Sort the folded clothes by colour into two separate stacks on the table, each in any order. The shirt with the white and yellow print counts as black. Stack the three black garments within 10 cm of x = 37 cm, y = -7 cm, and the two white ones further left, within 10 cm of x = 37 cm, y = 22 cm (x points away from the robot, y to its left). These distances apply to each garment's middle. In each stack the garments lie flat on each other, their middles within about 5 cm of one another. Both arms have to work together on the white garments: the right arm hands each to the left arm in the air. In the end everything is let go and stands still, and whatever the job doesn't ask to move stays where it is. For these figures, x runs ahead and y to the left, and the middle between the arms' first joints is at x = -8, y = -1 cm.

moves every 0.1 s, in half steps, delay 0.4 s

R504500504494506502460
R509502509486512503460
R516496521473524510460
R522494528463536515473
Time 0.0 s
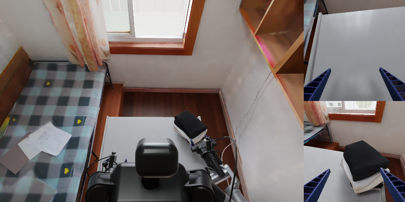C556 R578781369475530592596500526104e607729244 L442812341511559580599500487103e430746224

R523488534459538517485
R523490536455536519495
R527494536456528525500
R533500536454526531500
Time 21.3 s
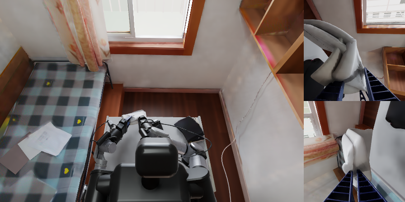C556 R475776399472559575509580441010e559755330 L463780405542525587511403522039e420772280

L498510496
L500510496
L500510496
L498510496
L498510496
L498510496
R500500500500500500529 L498510496
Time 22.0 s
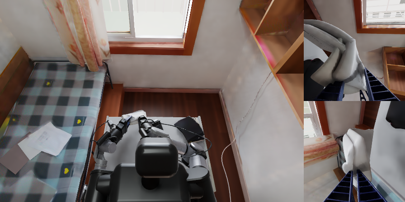C556 R475776399472559576509580441009e559755330 L463780405542525587511403522039e420772280

R500500500500500500529 L498510496
R500502500500500500523 L500510496
R500514494496498498505
R501516492 L502492504
R502512496 L502492504
R502508496 L500494502
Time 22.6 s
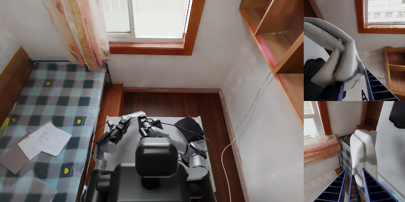C556 R475774400472557577508581443034e559755330 L462782404542527587512404524039e420772280

R500504496 L500496500
hold
R505494484
R512488467
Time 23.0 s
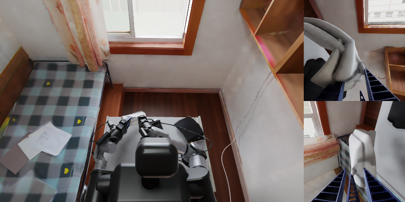C556 R475775400471559576509581441037e559755330 L462782404542527587512404524039e420772280

R534484443494496498500 L484502503
R553482428488492497500 L468504504502502500490
R586500448484486495500e591490481 L427514511502506502490e415460510
R610524472483480493500e624480469 L399520515502508502490e397444518
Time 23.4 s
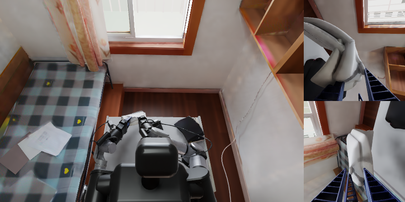C556 R477774396471559575510580441037e562755329 L463781404542526587512404523039e418771280

R630536490485480493500 L383532513498508504490
R626538493486480495500 L386538504496508500490
R630540496490482495500 L416558476496506498490
R630540496492482495500 L448574448494506496490
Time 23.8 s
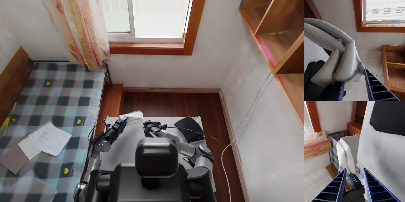C556 R489775385467568566518573434037e573755325 L454782405546524585512403521039e410768281

R632544494496482496500e586450417 L486592421490506495490
R632544496500484496500e570450419 L498590416490502497490
R634548494502486498493 L510590417490502497490
R632544496504488498493 L508586423490502495490
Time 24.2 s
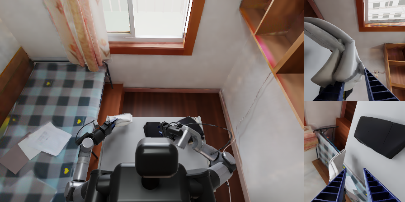C556 R514783383460575553533566432037e599746313 L436791403552525582514403521039e403763281

R634546496506492498495 L509580431492500495490
R632546496510494497500 L507580435492498497490
R636548494512496497500 L504566452
R636548492512498497500 L503552464
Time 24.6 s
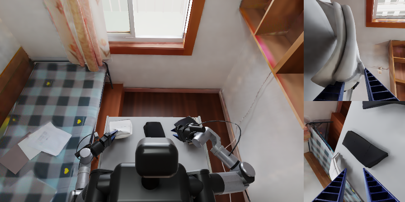C556 R543793380453575547545566440031e614735296 L436810385555529578512404527038e409767272

R634546494514498497500 L502538478
R630544492514498495500 L501530484
R616538495512500497500 L502514494
R600534497510500497500 L502506496
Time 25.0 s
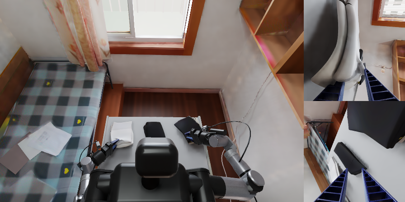C556 R568802379451571550550570449030e617732286 L437823375554531578511405529038e414769268

R568522501506500498500
R544510503504500500500
R518500505
R508500503
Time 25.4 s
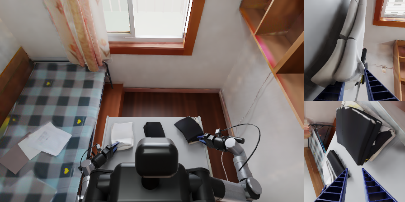C556 R589810377451568554553573457030e615738281 L437827373554531578511405530038e416770268

R500496504
R500496504
R498496504
R498496504
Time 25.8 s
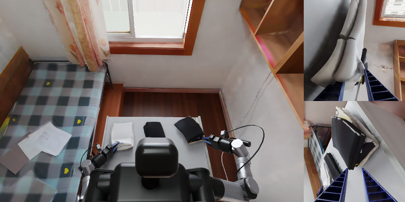C556 R597812377451567556554573459030e613740283 L437827373554531578511405530038e416770268

R500498502
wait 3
L500500502500500500514
L500500502500500500507
L500500500500500500506
hold
hold
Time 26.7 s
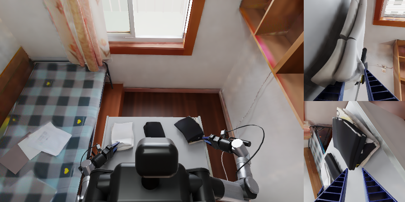C556 R597812377451567556554574459030e613740283 L437827373555531578511405530038e416770268

hold
L489498487
L480496473
L464492452
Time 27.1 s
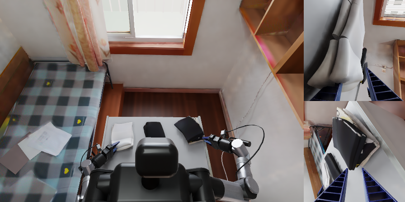C556 R597812377451567556554574459030e613740283 L437827373555531578511405530046e416770268

L456488441
L453474439
L458456445
L471460460
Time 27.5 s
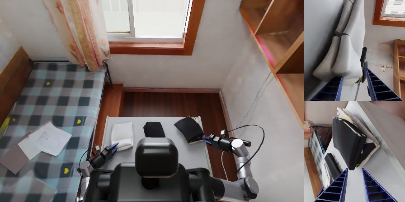C556 R597812377451567556554574459030e613740283 L435827369555531578510405530046e415769266

L480474475
L493488490
L496496496
hold
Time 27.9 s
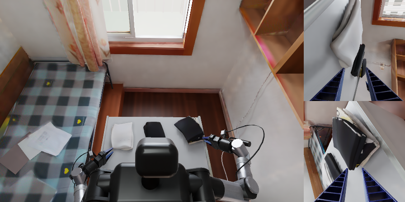C556 R597812377451567556554574459030e613740283 L427821358555531578510405530046e412765257

hold
hold
hold
R491510511
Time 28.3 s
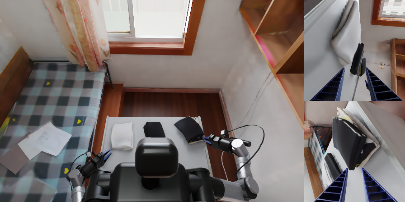C556 R597812377451567556554574459030e613740284 L425818356555531578511405530046e411763254

R483520519
R474534528
R472540534
R474534530
R482526523
R487522515
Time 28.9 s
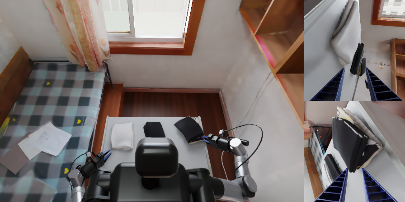C556 R595815380451567556554574459030e612742286 L425818356555531578511405530046e411763254

R489518513
R494512506500500498470
R500504502500500498470
R500502500500500500483
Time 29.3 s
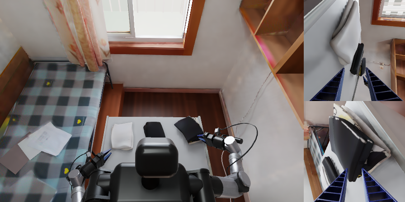C556 R590821385451567556554574459030e608746292 L425818356555531578511405530046e411763254

R500502498500500500488
R500502498500500500489
R500502498500500500489
R500488500
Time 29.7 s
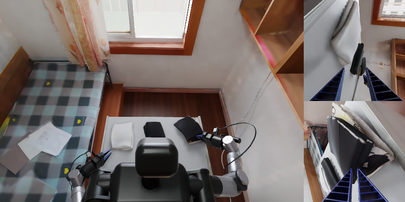C556 R589822387451567556554574459012e607748293 L425818356555531578511405530046e411763254

R500474500
R500452504
R498438506
R498448506
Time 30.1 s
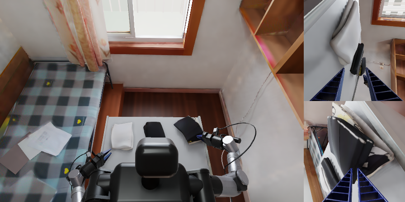C556 R588822387451567556554574459011e608747293 L425818356555531578511405530046e411763254

R500468504
R502486500
R502494500
hold
